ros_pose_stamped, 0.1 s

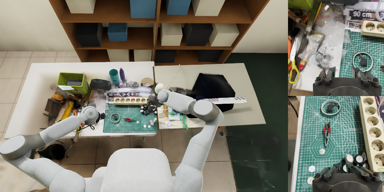R 519 -76 72, -1 41 -91, 100 -3 -3, 20. L 447 255 156, 31 4 -95, 13 -99 0, 43. Camera 59 -45 1292, 44 -2 -90, -1 -100 1
right_pose: {position: {x: 0.5191, y: -0.0756, z: 0.0717}, orientation: {x: -0.703, y: -0.679, z: -0.142, w: 0.156}}
right_gripper: {position: 0.0202}
left_pose: {position: {x: 0.4472, y: 0.2547, z: 0.1564}, orientation: {x: -0.986, y: -0.062, z: -0.157, w: 0.012}}
left_gripper: {position: 0.0435}

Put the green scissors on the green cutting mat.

right_pose: {position: {x: 0.5303, y: -0.0982, z: 0.0743}, orientation: {x: -0.707, y: -0.674, z: -0.146, w: 0.158}}
right_gripper: {position: 0.0204}
left_pose: {position: {x: 0.4473, y: 0.2548, z: 0.1566}, orientation: {x: -0.986, y: -0.063, z: -0.157, w: 0.012}}
left_gripper: {position: 0.0437}
